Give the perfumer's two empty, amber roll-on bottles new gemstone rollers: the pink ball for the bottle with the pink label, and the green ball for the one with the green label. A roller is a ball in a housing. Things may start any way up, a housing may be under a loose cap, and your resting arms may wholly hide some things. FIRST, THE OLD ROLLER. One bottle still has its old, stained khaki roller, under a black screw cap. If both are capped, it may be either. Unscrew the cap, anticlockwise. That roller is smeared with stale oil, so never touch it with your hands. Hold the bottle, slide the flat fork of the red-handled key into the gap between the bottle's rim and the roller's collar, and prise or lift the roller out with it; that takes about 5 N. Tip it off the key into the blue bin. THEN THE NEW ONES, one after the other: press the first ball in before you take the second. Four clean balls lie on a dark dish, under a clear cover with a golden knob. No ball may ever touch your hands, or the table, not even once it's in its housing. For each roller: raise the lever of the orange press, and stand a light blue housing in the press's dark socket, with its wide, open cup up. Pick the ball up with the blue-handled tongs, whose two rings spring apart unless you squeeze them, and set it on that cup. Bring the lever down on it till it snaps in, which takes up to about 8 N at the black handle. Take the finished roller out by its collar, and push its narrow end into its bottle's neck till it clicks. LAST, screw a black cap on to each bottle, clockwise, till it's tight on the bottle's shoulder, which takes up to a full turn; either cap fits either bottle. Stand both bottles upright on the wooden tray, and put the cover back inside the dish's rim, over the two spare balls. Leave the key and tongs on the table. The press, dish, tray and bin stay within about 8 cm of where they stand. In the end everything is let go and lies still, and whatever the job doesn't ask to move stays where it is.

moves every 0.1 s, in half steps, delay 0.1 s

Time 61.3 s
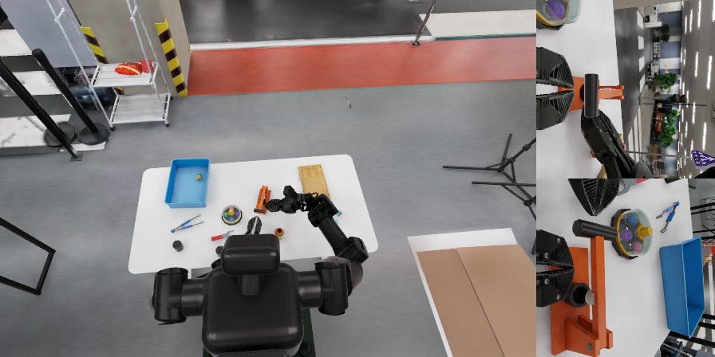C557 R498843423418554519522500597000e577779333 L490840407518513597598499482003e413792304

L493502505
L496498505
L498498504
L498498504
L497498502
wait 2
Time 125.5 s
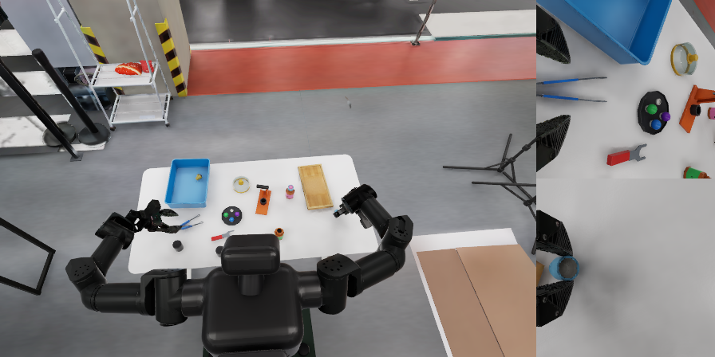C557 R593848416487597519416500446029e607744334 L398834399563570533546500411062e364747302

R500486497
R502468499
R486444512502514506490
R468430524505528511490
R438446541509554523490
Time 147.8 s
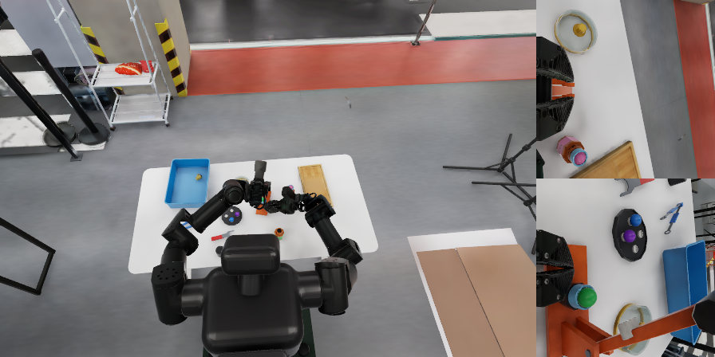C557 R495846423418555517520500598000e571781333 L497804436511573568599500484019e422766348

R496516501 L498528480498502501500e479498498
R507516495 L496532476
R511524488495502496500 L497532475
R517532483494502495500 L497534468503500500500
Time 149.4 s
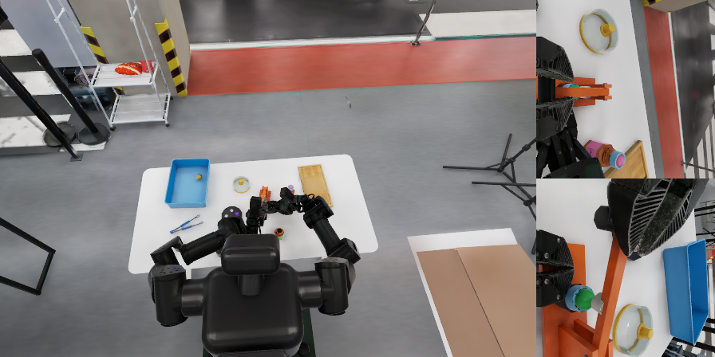C557 R494847423417554518521499598000e570782333 L494825419513552584599500484019e409781327

R518538480491502494500 L496552476508502501500
R518538480491502494500 L493552480507500500500
R518536480493500493500 L492556481506500501500
R518536480493500493500 L492560481504500502500
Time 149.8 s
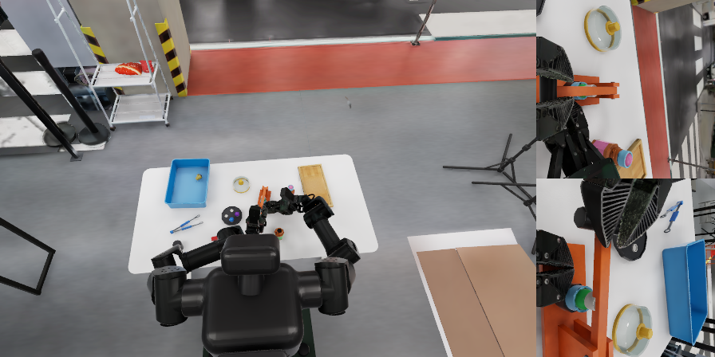C557 R494847423417553518521499598000e570782333 L494831417515545588599500483019e409784322

R518538480493500493500 L490556482502498503500
R518538480493502493500 L490548482
R518536480493502493500 L491544480493500505500
R518536480493502493500 L491544480492502506500
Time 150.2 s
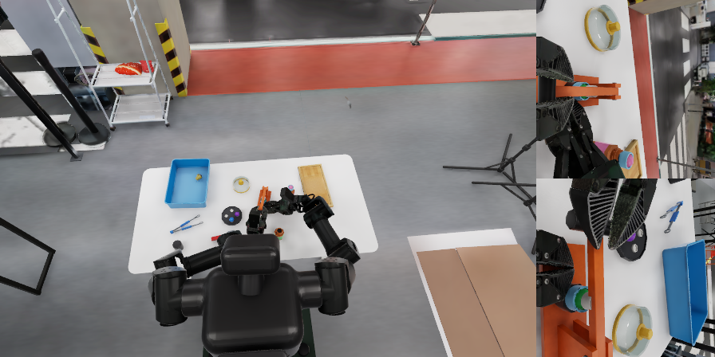C557 R494847423417553518521500598000e570782333 L494832418515540591599500484019e410786320

R518538480493500493500 L491544480492500506500
R518538480493500493500 L494526487493500505500
R518536480493500493500 L498510494495500503500
R519544475490500492500 L499494491497500502500
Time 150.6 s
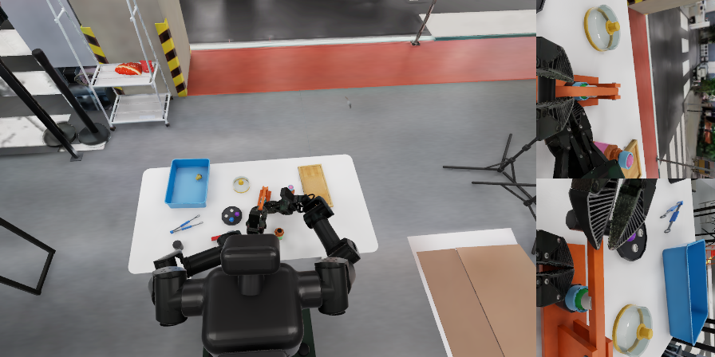C557 R494847423417553518521500598000e570782333 L494832418515540591599500484019e409786320

R520552469490500492500 L502480489500500500500
R521558464489500491500 L498472465
R522564458486500490500 L494470446
R523564460486500490500 L494504446512502496487
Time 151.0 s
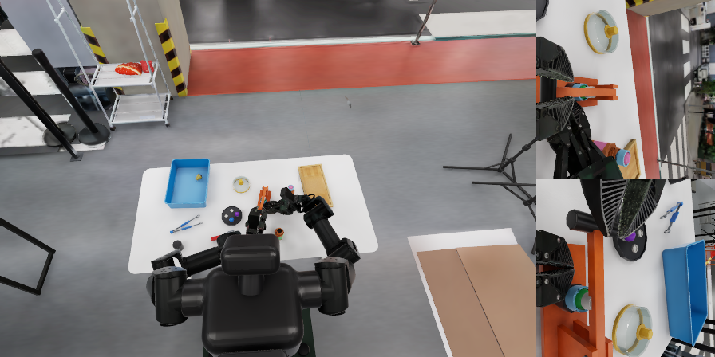C557 R494847423417553517520499598000e570782334 L492828412514540591599500485019e408786317

R523562460486500490500 L494534460525502494487e504528439
R523562460488500489500 L489576466531502495491e532538434
R521562461488500489500 L489588474534500496500
R521562461488500489500 L496570508519498499500
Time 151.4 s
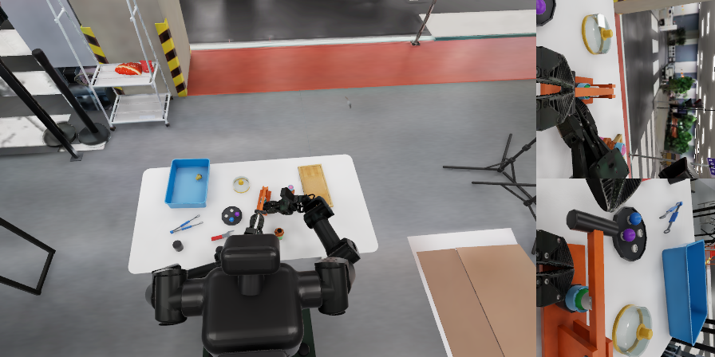C557 R494847423417553517520500598000e570782334 L491835407517515597599499483004e410790310

R523562460488500489500 L504546541
R523562460488500489500 L508508560
R521562461488500489500 L505500560
R521562461488500489500 L502492535
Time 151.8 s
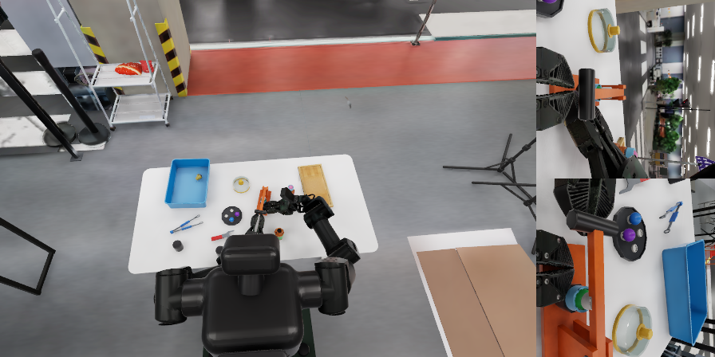C557 R494847423417553518520500598000e570782333 L493841416517515598599500483004e418792311

R523562460488500489500 L499482516
R523562460488500489500 L503474508
R521562461488500489500 L505470511502500496500
R521562461486500490500 L510462515
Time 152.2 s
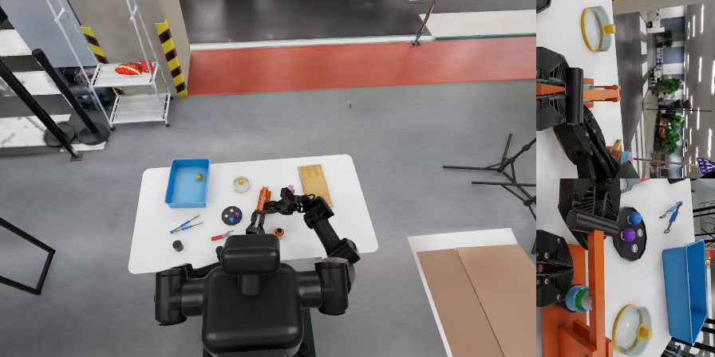C557 R494847423417553518520499598000e570782333 L493838418516515598599500484004e418791313

R523562460486500490500 L509456516
R523562460488500489500 L505452514494500499500
R521562461488500489500 L502452510488500501500
R521562461488500489500 L501444512487500499500
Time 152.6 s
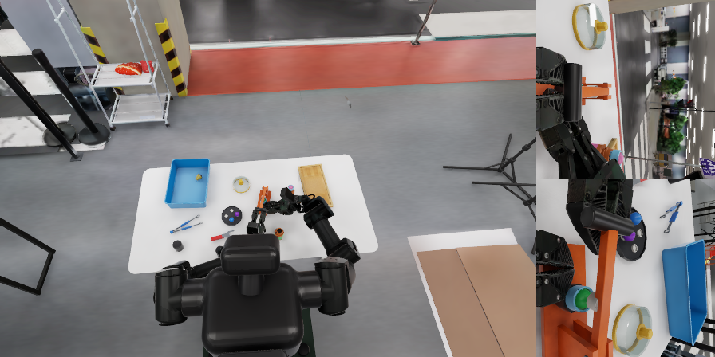C557 R494847423417553518521499598000e570782333 L494833419516520597599499484004e415790315

R523562460488500489500 L502444513487500499500
R523562460486500490500 L503444515488500501500
R521562461486500490500 L501446516488500501500e487488516
R521562461488500489500 L503446518488500501500e493488517
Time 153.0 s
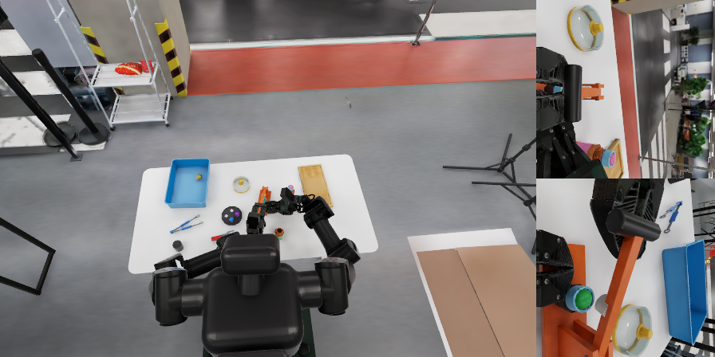C557 R494847423417553518521499598000e570782333 L494826420516532593599499483004e410786319

R523562460488500489500 L501448519488498501500
R523562460488500489500 L502446523488500501500
R521562461488500489500 L504446527488500501500
R521562461486500490500 L503448529488500501500
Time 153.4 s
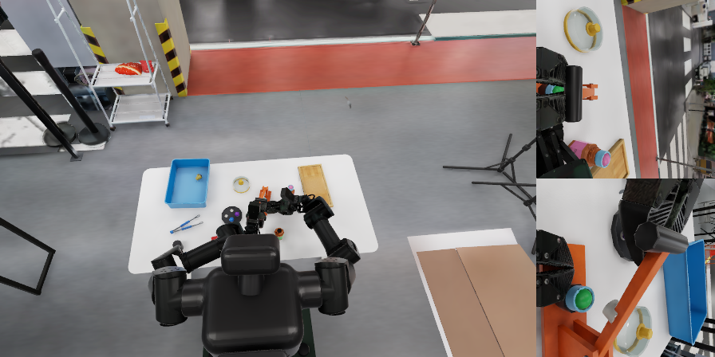C557 R494847423417553518521499598000e570782333 L494819423515543589599499484004e409784323

R523562460486500490500 L503452529488500501500
R517550469489500491500 L499476513493500500500
R513536476493500493500 L497500495498498501500
R508518490497500495500 L496526481497500502500
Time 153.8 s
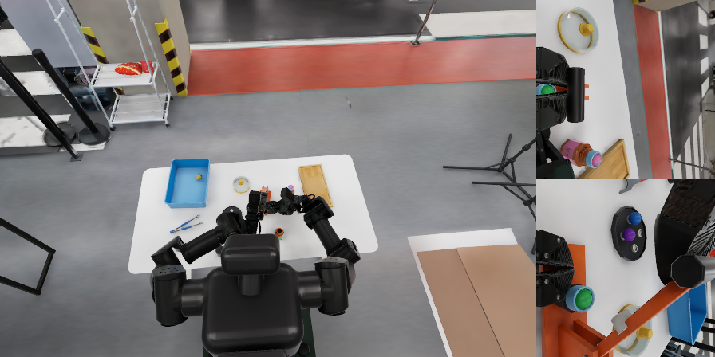C557 R494847423417553518521500598000e570782333 L494815425514549586599499484004e410782327

R501502502499498498500 L496536473494500502500
R502492499 L496522483
R502482499 L500508493
R502484499
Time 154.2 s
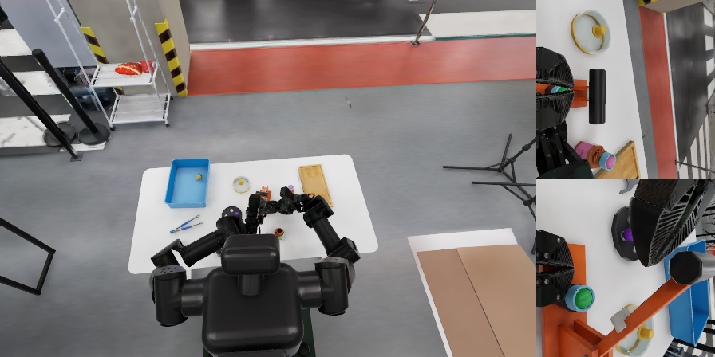C557 R494846423418555517520500598000e570781334 L493820422514551585599500484004e410782326

R500492500
hold
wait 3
R519488496 L499488481
R536478492 L495478462
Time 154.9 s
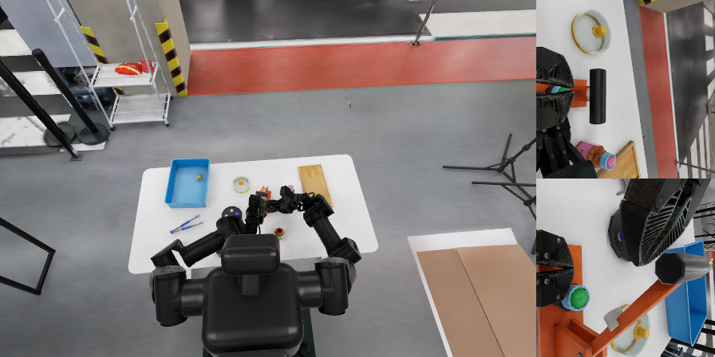C557 R495844422417554516520501598000e573781332 L493819421513551585599500485004e408782325

R548466496503514500540 L492468442498504501540
R547458497501526502540 L489464435497508500540
R524462500501550504540 L480478450487528502540
R505466511505570507530 L471500469476548507538
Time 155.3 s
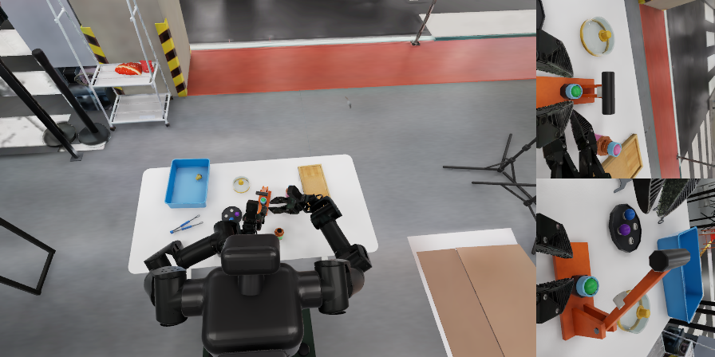C557 R505837425423554535541500591037e579783322 L493816407523557579596498474041e400778324

R491478497503558508518 L440502483474566518527
R488484494502544506510 L428504474468582524517e414386545
R494490499502522503500 L419504471473582531506
R492494496 L440496491486548522500
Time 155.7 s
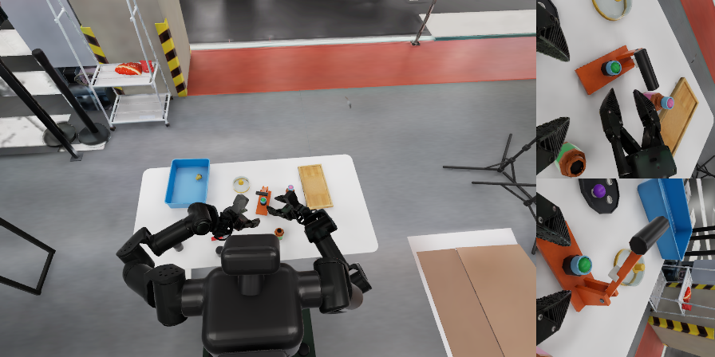C557 R503834425437550559568500573054e577789309 L482819398548577542567498426067e386762329

L451502483489544522500
L463510472488540518500
L439510465489556530500
L431520443486574539500
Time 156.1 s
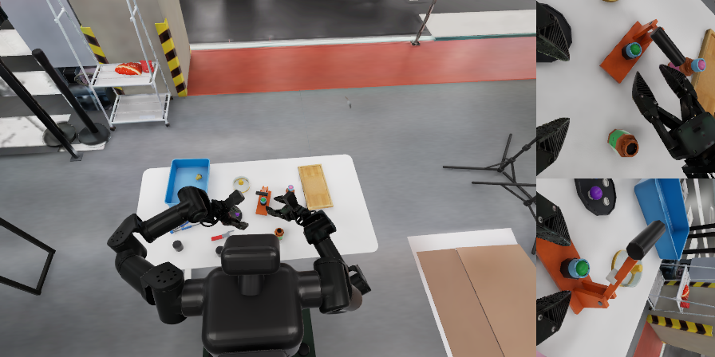C557 R503834425437550559568500573054e577789308 L474821393547586521541499409067e382749336

L444512454491558533500
L433514442497564538500
L417520423500582546500
L412522405504586548500
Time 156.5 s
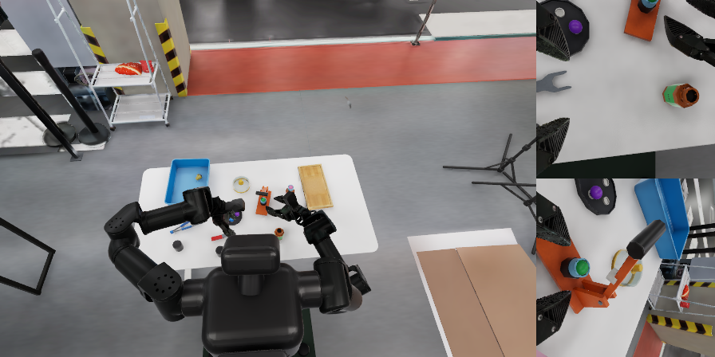C557 R503834425437550559568500573054e577789308 L461824381526597498490501401067e381735340

L410522402509582545500
L431516419509560530500e483462485
L449510438507538520500e484480484
L476506468504518509500
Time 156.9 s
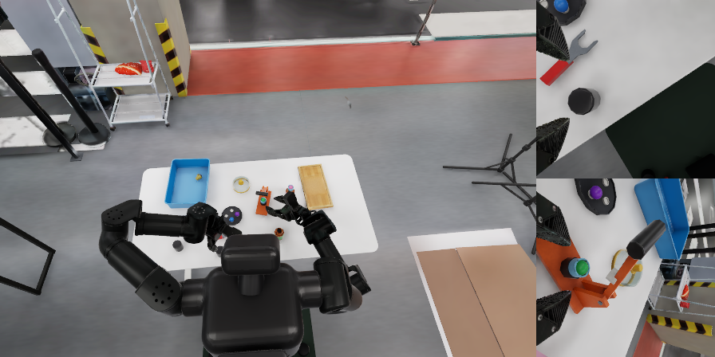C557 R503834425437550559568500573054e577789308 L447827366502600500448501415067e379726340

L493502486500506503500
hold
L497498502
L498498504
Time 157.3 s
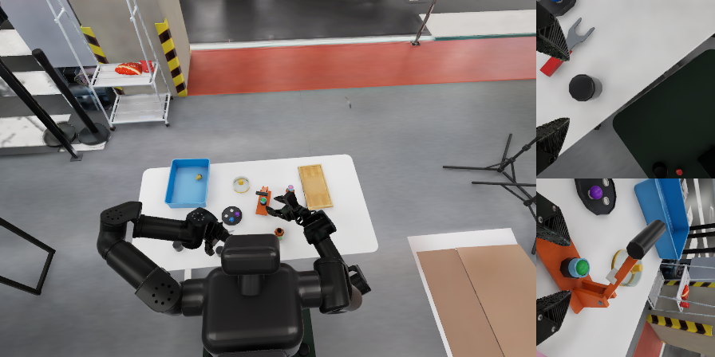C557 R503834425437550559568500573054e576789308 L447828364501600499445500416067e378725339

L498498504
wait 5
R489510508
R480520516
R467530526
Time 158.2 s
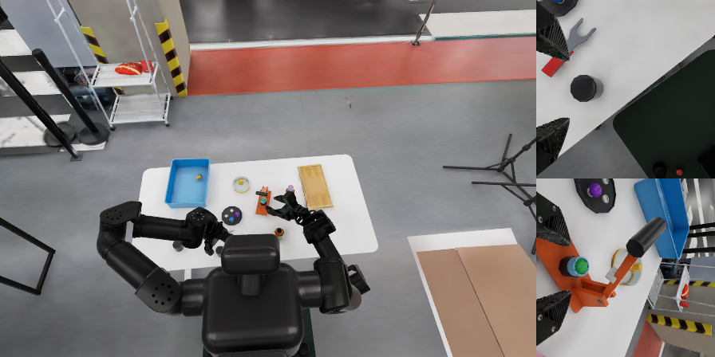C557 R502836427437550559568500573054e574790310 L446827364501600500446500416067e378725339

R463534531
R463530528
R470524523
R483514514500500500460
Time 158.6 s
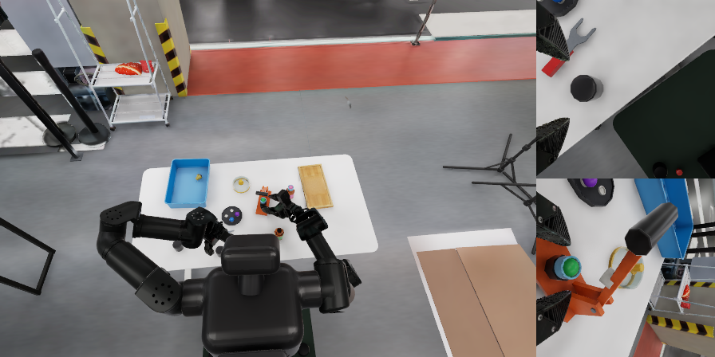C557 R495841433437550559568500573054e569790315 L446827364501600500446500416067e378725339

R493506505500500500460
R499502498500500500460
R499500498500500500472
R499500498500500500472
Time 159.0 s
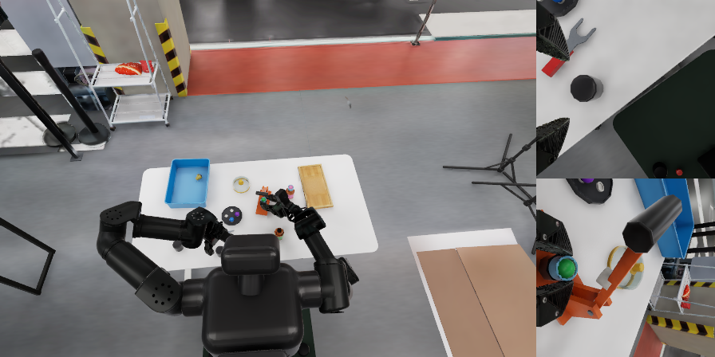C557 R495842433437550559568500573029e567790317 L446827364501600500446500416067e378725339

R499500498500500500472
R499488498
R499474498
R510470490
R522474482
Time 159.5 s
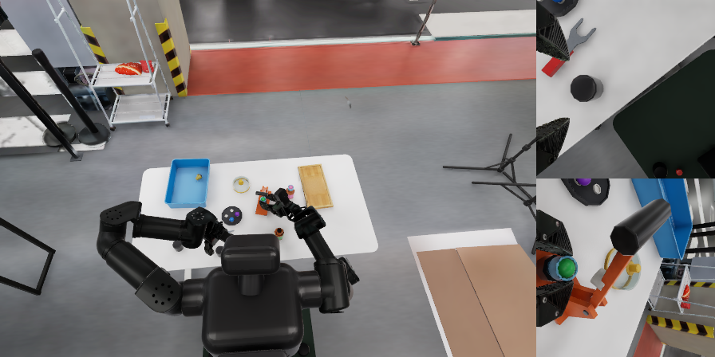C557 R494838433436549559568500573029e570790315 L446827364501600500446500416067e378725339

R547474455499498498490
R564466434500496500490
R557438424500486500490
R539420417500478500490
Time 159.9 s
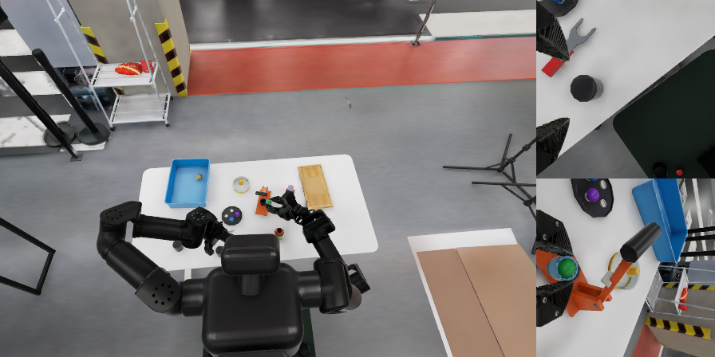C557 R504831421433550555564501577029e580787307 L446827364501600500446500416067e378725339

R534416406503468500490
R539436385502462499490
R544480381502462499490
R541510381502462499490
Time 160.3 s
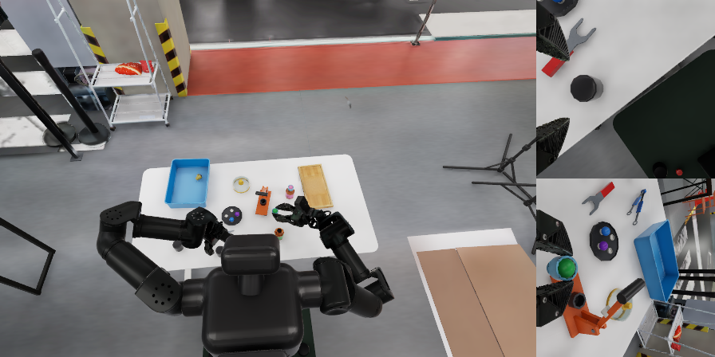C557 R510817400421548538542499591029e595779298 L446827364501600500446500416067e378725339

R533540411497474500490
R526546446497484500490
R514530475499494498490
R508514490
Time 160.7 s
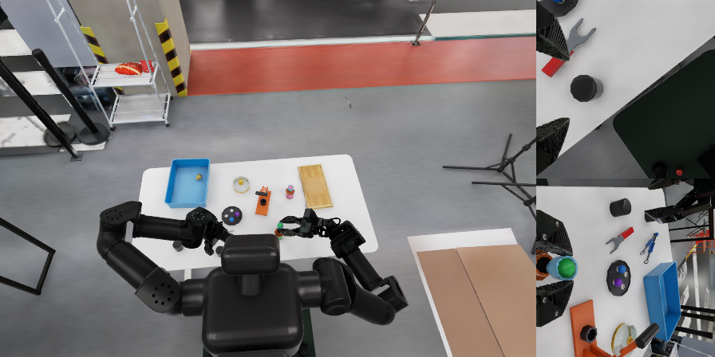C557 R515824387417549526530500595029e601774292 L446827364501600500446500416067e378725339

hold
hold
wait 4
R496510501
R491518501500500497490
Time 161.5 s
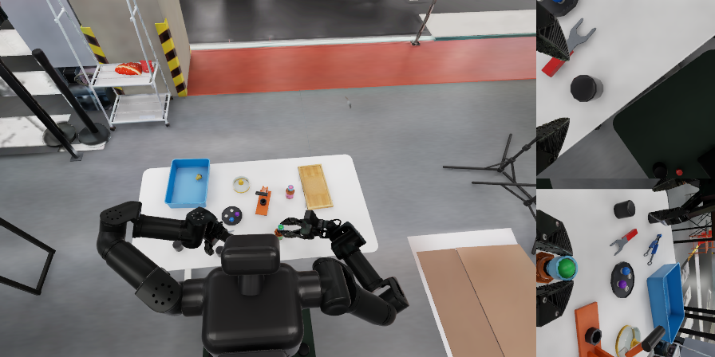C557 R515824386417549526530499596029e601774291 L446827364501600500446500416067e378725339

R491520501
R496516501
R500516503
R498514501
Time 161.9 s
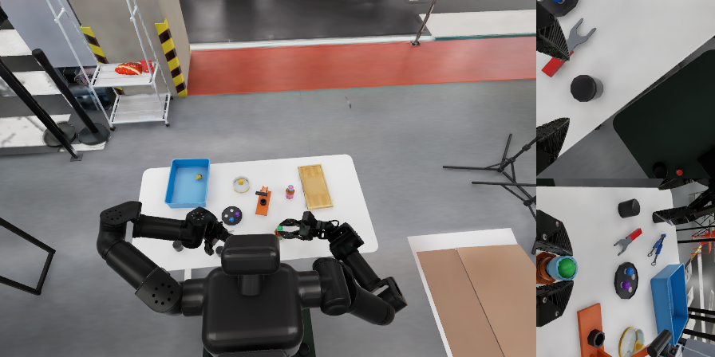C557 R514828386417550526530499596029e600775292 L446827364501600500446500416067e378725339

R498510501
R500506500
R501504502
R501504502
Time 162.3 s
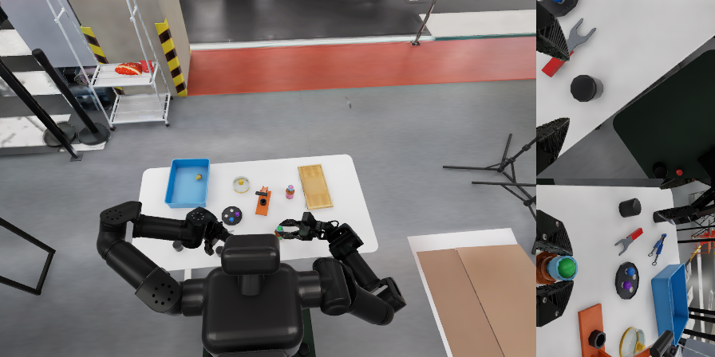C557 R514828386417550526530499596029e600775292 L446827364501600500446500416067e378725339

R501504502
R500504500
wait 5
R503510498499500498490
R504520495
R505526489496500498490
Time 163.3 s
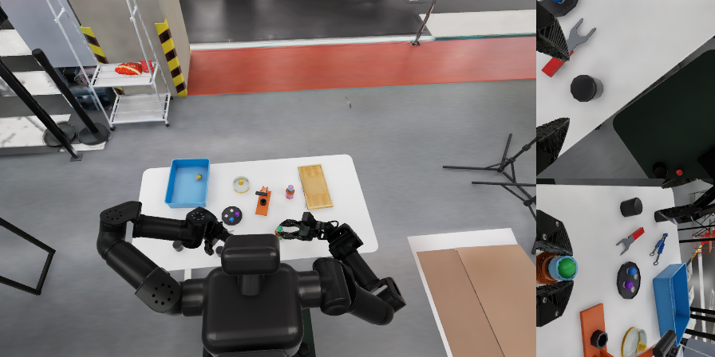C557 R514829386417550526529498596029e600775292 L446827364501600500446500416067e378725339

R510534486492500496490
R510532486492500496490
R508524490493502497490
R504510495497502500490
